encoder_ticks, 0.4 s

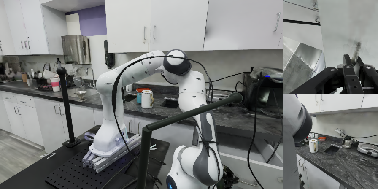R joints -65 66 -33 -120 144 86 -82, 48 -609 -133, 66 -71 -26, 36 0 93, 11. Camera -553 -419 389, 88 39 -26, 41 -91 0
1305,2794,1669,679,3687,3022,1112,11

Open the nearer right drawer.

1289,2794,1666,669,3701,3021,1084,0
